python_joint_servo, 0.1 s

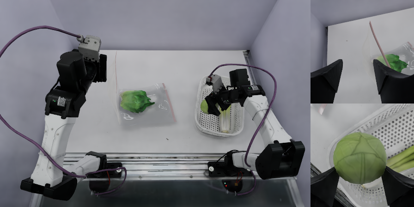R joints 5 70 60 -53 -24 -36, 258 -231 164, 36 44 -82, 74 -68 -4, 71. L joints -14 59 86 -45 -9 6, 296 264 412, 95 -8 -30, -12 -98 -14, 55. Camera -196 51 972, 50 -1 -86, -1 -100 0
right.servo_j([0.083, 1.219, 1.044, -0.931, -0.426, -0.625])
right.gripper.move(0.071)
left.servo_j([-0.251, 1.032, 1.506, -0.777, -0.163, 0.101])
left.gripper.move(0.055)

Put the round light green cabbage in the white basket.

right.servo_j([0.046, 1.169, 1.038, -0.961, -0.419, -0.651])
right.gripper.move(0.031)
left.gripper.move(0.056)
